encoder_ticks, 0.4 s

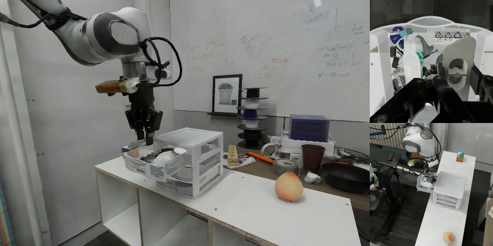R joints 15 5 -13 -125 0 130 0, 544 24 191, 0 -2 -100, -4 100 -2, 35. Camera 220 -402 335, 75 63 -18, 64 -77 -3
2223,2104,1905,625,2043,3531,2052,35

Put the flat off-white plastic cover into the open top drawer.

2219,2116,1905,647,2059,3526,2034,0
